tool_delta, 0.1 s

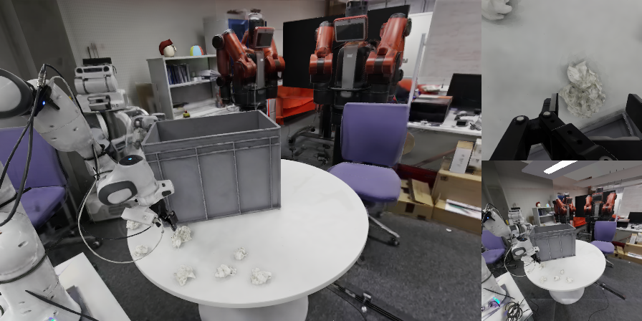R -340 624 814, 11 97 21, -91 1 40, 74. Camera 745, -3 40 92, 100 7 0

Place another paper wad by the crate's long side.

R486507518498500499500
